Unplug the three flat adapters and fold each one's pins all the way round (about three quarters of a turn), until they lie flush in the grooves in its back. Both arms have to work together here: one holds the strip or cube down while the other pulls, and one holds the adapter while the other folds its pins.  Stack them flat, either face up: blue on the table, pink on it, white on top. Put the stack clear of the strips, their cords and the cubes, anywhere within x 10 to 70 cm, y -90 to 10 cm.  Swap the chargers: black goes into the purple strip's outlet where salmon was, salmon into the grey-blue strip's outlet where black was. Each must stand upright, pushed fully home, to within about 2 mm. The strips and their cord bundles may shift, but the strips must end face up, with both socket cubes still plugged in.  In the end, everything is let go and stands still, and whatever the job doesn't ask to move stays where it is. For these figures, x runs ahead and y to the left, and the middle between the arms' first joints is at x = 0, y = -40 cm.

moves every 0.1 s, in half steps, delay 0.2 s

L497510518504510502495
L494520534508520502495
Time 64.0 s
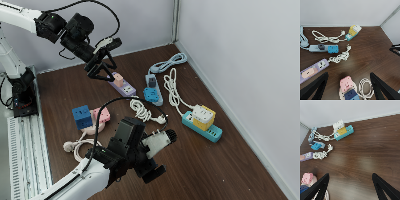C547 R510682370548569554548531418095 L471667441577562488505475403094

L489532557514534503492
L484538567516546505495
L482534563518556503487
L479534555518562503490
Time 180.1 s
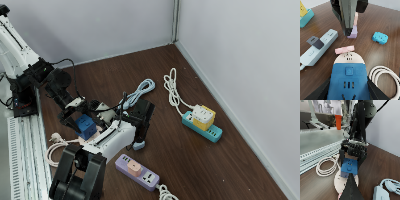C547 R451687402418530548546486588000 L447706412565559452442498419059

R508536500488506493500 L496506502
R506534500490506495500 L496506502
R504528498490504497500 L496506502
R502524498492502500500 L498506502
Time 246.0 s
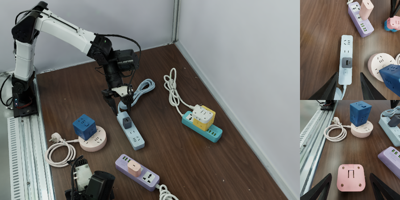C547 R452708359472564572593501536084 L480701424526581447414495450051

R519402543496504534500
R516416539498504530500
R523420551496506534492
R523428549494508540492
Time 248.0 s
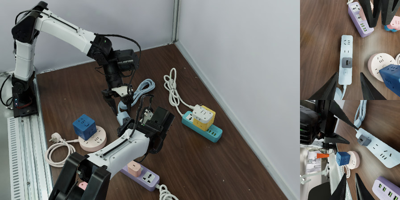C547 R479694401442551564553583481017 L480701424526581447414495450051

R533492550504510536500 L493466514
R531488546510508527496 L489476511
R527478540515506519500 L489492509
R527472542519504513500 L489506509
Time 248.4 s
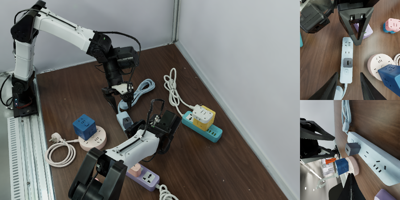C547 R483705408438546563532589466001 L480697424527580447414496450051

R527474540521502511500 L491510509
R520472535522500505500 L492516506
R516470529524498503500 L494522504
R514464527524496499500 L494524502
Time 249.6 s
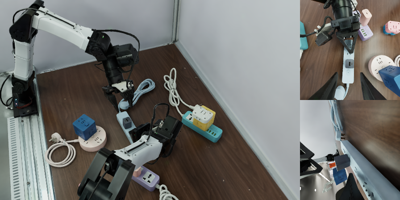C547 R486713413438541567521591463000 L482696424530579446414499450051

R505462512520494499500 L486542501503500512500
R505464512518494499500 L486538503503500512500
R507468510516496497500 L492528502500500508500
R508474507512498497500 L494518502
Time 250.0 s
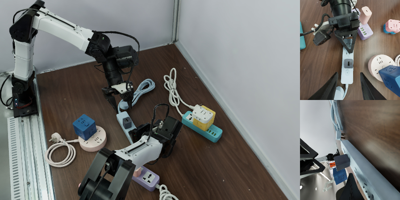C547 R485713414437539567520592465000 L481698424529579447413498450051

R508482506508500496500 L496508502
R506488504506500496500
R504492502
R502494502
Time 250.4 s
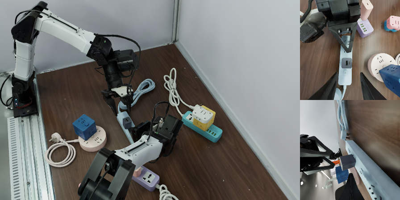C547 R485710415436536568521593470000 L480701424526581447414495450051

R502494500
R500494500
R502494500
R502494500
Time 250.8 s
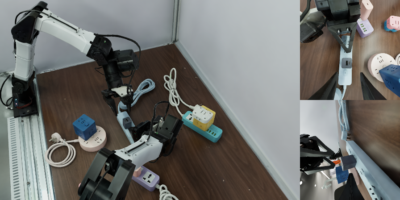C547 R485710415436536568522593471000 L480701424526581447414495450051

R502494500
R502494500
R500496500
R500496500
R500496500
R500496500
R500496500
R502496500
R502496500
R504500504504500498500 L512510495498498498500
R508502507508500496500 L521520491496496496500
R505512512508500496500 L523532485
R501520512506500498500 L519540483
R499528510 L511538481
R498532506 L505530484
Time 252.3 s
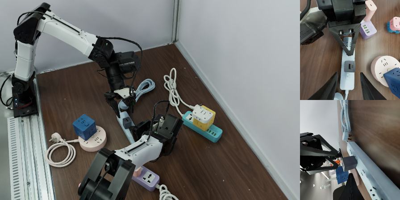C547 R486709416436535569524594474000 L483703423528579446414496449051

R498534502 L503524488
R498536500494502504500 L504520492
R498538498492502506500 L502522494
R498540498492502506500 L502526494
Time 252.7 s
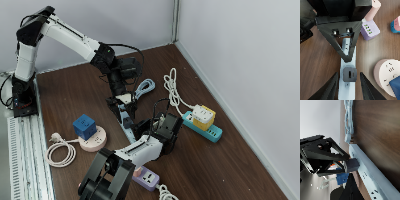C547 R487708417437534570526594478000 L484707421528579445414496449051

R498540496492502506500 L500528494
R496540494492500506500 L500526494
R496538494492500504500 L498518498
R496530492492500504500 L498512500
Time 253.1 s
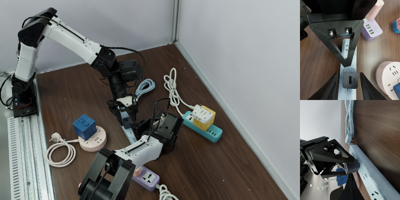C547 R487708418438533571526594478000 L485710419529578445414496449051

R496514494 L496510502
R498502496 L496510502
R498496498 L496510502
R498496498 L496508502
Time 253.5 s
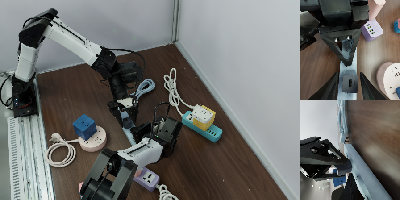C547 R487713417437534570524594475000 L485711419529578445414496449051

R498496498 L496506504
R498496500 L498504504
R500496500 L500504504
R500496500 L502502504
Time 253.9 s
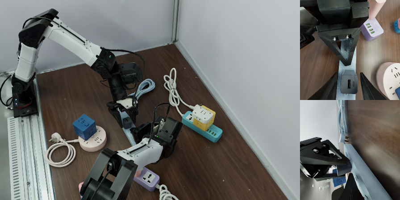C547 R487713417437534570524594475000 L484711419528578445414495449051

R500496500
R500494502
R500494502
R500494502
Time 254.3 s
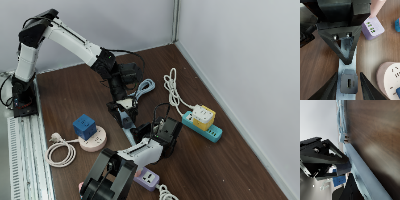C547 R487713416437534569523594474000 L484712419528579446414495449051

R500494502
R500494502
R500494502
R500494502
R500494502
R500494502
R500494502
R500494502
R500494502
R500494502
R500494502
R500498502 L500498498500502500460
R498500502502498498500 L500498498500502500460
R496502502 L500498498500502500462
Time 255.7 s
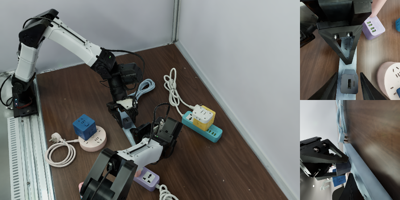C547 R487713416437535569523594474000 L484712419528579446414495448045

R496504504 L500498500500500500473
R498518500496500496500 L500498500500500500473
R498534496492502496500 L500498500500500500473
R498548492488502499500
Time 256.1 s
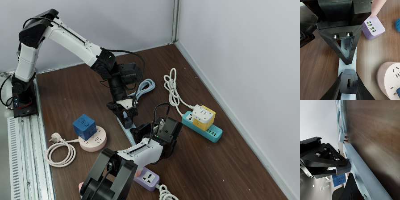C547 R486713416437535569523594474000 L484712419528579446414495448027

R497560486484502499500
R495556486484502501500
R493552486486500503500
R493550486486500503500 L506480496498502496490
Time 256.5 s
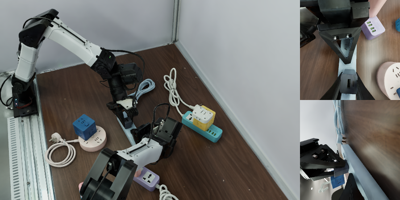C547 R487715417439537569524593472000 L484712419528579446414495449027

R493550486486500503500 L513460491493502490490
R493550488488500503500 L521448487493504486490
R493550488486500503500 L527436482491504483490
R495566482482502503500 L527436482493504482490
R495580478476504503500 L529440482493504482490
R494592474472506504500 L529440484493504482490
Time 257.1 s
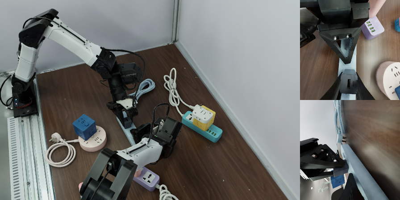C547 R487714416438537569524593472000 L484712419527580446414495449027

R494600470468506504500 L529442484493504482490
R496606468466508504500 L529442482493504482490
R496606468466508504500 L529440482493504480490
R496606468466508504500 L529442482493504482490
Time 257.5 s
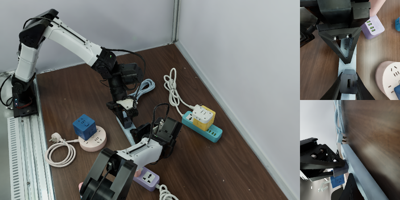C547 R487715416438537569525593473000 L484712419526581447414494448027

R496606468466508502500 L529444484493504482490
R496606468466508502500 L529448484493504482490
R496604470466508502500 L517470489495502486490
R496604470466508502500 L486514501
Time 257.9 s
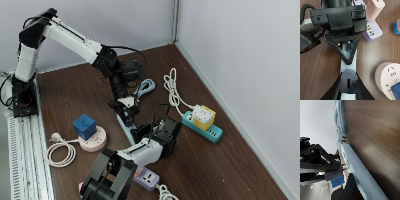C547 R487715416438537569525593473000 L487705418530578446414498449027

R496604470466508502500 L469550512507498518490
R496604470466508502500 L469558514507498520490
R496604470466508502500 L475546512505498516490
R496604470466508502500 L485528509505498512490
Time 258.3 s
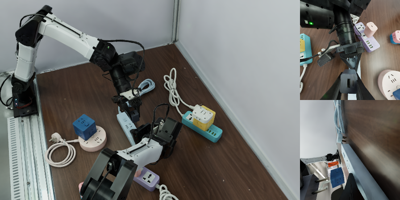C547 R487715416438537569525593473000 L491698415537572442413505451027

R496604470466508502500 L494516504502498506490
R496604470466508502500 L496510504
R496604470466508502500 L498506504500498504490
R496604470466508502500 L498506504
R496604470466508502500 L498506504
R496604470466508502500 L498506502
R496604470466508502500 L498506502
R496604470466508502500 L498508502
R496604470466508502500 L498506502
R496604470466508502500 L498506502
R496604470466508502500 L498506502
R496604470466508502500 L498506502
R496604470466508502500 L498506500
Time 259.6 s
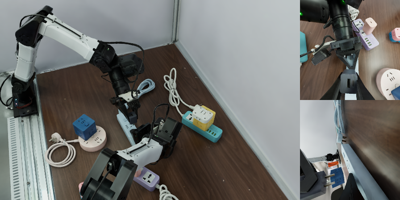C547 R487715416438537569525593473000 L489700415535573442413503451027

R496604470466508504500 L500504500
R496604470466508504500 L500504500
R496604470466508502500 L500504502
R496604470466508502500
R496604470466508502500
R496604470466508502500
R496604470466508502500
R496604470466508502500
R496604470466508502500
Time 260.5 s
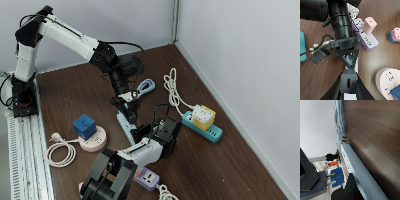C547 R487715416438537569525593473000 L489700415535574442413502451027

R495574478476506501500 L495490510
R495544486488502503500 L489478521
R495528490494500502500 L486472527
R494500498502498502500 L489470525
R494474506512494501500 L495466520
R495458510516494501500 L497464510500504492490
R495460510516494501500 L498462506499504490490
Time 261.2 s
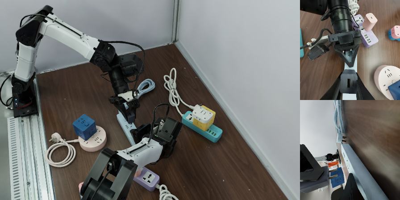C547 R487715416438537569525593473000 L488701418532576443414499450027

R495460510516494501500 L500460506499504490490
R495460510516494501500 L502460506497504490490
R495460510516494501500 L502462506497502490490
R495460510516494501500 L504470504498502492490
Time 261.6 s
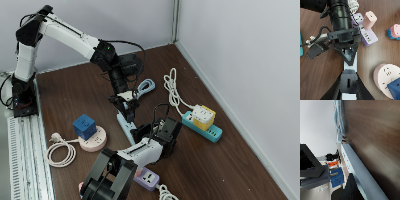C547 R487715416437537569525593473000 L487701418532576443413499450027

R494462508516494501500 L504484500
R511450491512496501500 L502498498
R528442472508498500500 L500506498
R541428453506502496500 L500508500
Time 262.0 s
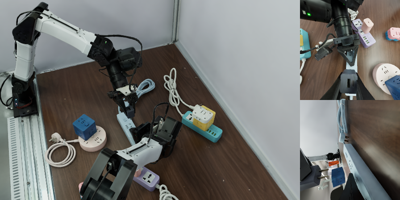C547 R486713417436534569525594477000 L487696419535574442413503451027

R547410441506506492500 L500508500
R552398437507510488500 L500508500
R540396431507518482500 L500508500
R524406432505522478500 L500508500
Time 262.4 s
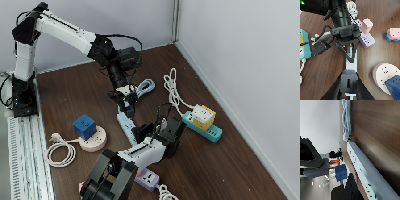C547 R489707413436533570525594478000 L487696419534574442413502451027

R514428439501524478500 L500508500
R525434446502532470500 L500508500
R535444444504540466500 L500508500
R540460433502546462500 L500506500
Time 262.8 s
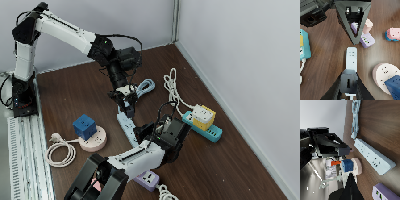C547 R491693403444535575530593480000 L487696419534574442413502451027

R546464431504550460500 L500508500
R556472432505552456500 L500508500
R558486432505554456500 L500506500
R558502436504552460500 L510508471500500506490
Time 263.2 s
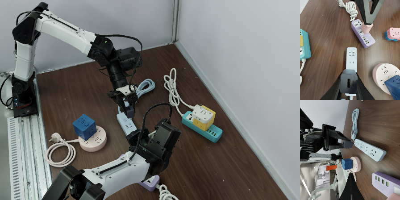C547 R490686392461541583540588475000 L487696419534574442413502451027

R558512440504548462500 L519506443503498510490
R559512448504544466500 L521504425503500514490
R560520440506546464500 L517514415503498516490
R562524432506548462500 L511526421505496518490
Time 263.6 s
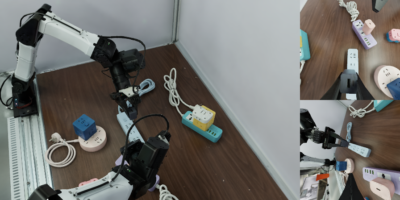C547 R493687382482544588548582469000 L490696416533574442413501451027

R557516444506540468500 L507530453507492516490
R557518452506538468500 L503536480507492512490
R556516463508534469500 L498534502506492508490
R550526459506534472500 L498528506506492504490
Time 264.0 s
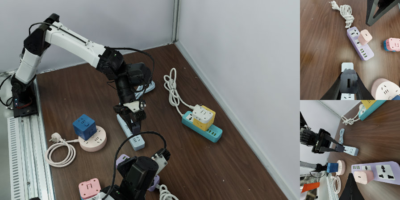C547 R495693372500545589552576462000 L492699402527576440411495454027

R546524459506532474500 L498532506506494502490
R546512469507528476500 L498536506506494502490
R543506477507526478500 L498534506506496502490
R537508484505522480500 L498526506506496502490
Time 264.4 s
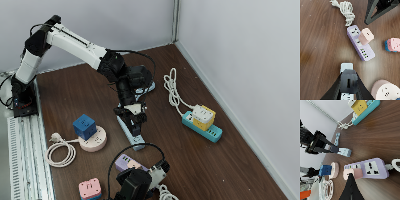C547 R497699367512543589554573458000 L493701402526576441412494453027

R531514486503522484500 L498520506506496502490
R527522486501520486500 L498518506506496502490
R525528484499520488500 L498518506506496502490
R519528487499518490500 L498516504504496502490
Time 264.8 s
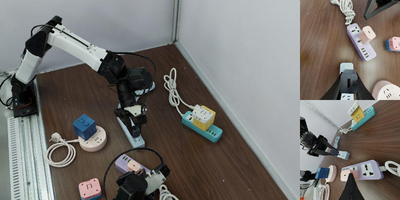C547 R499699366519539590557570457000 L493703402526577441412494453027

R517522489499518490500 L496514502
R517516491500516492500 L498508500
R519510491498514494500
R521508491498514496500
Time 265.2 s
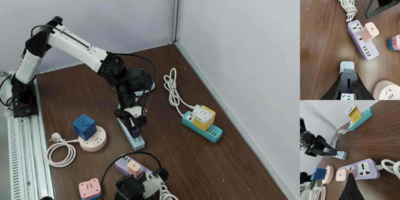C547 R499702365523538590558569456000 L492705403527578443413494451027

R519510491496512496500
R519512491498512496500
R515510491498510498500
R511510491498508498500
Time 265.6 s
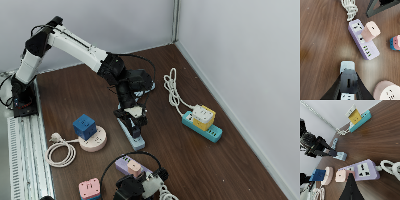C547 R500702365525538589558568455000 L492705404527578444413494450027

R508506494
R504500498
hold
hold
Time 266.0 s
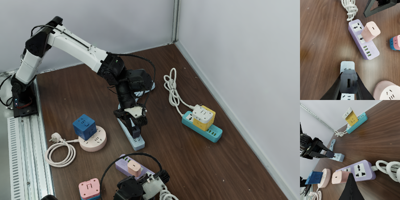C547 R501703364529538588557567452000 L492705404527578444413494450027

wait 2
L500504496
L500510494502500498490
L500512494
L500514496
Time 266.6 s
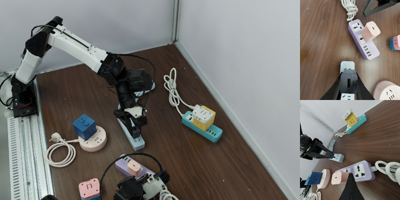C547 R502703364530538588557566452000 L492705403527578444413494450027

L498516498
L500514500
L500512502
L500508502
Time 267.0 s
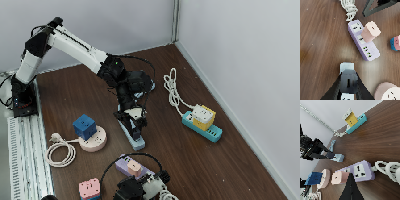C547 R502703364530538588557567452000 L493706403527578443413495451027

L498508502
L498506502
L498506502
hold
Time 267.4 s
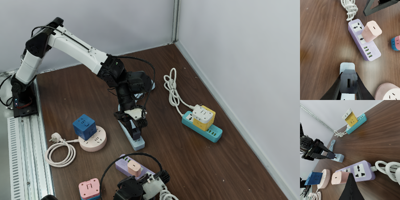C547 R502703364530538588557567452000 L493707403528578444413495451027

hold
hold
hold
hold
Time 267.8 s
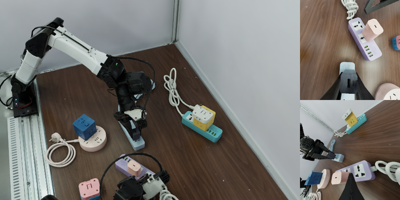C547 R502703364530538588557567452000 L492707403528578445413495450027

hold
L500504500
L500508500500500502490
L498512500
L498514500500500504490
L498516500
L498516500500500504490
L500512500
L500508500
